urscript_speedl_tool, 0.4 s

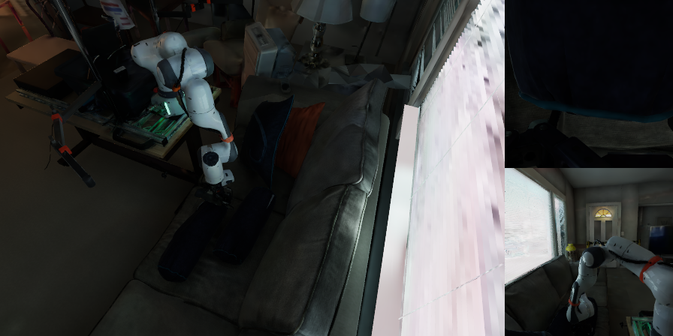R -173 1227 784, 0 100 0, -91 1 40, 88. Camera 1449, 0 77 64, 100 0 0

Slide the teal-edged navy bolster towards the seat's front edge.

speedl(in_tool([0.118, 0.062, 0.000, 0.01, -0.01, -0.16]), a=5)
rq_move(0)
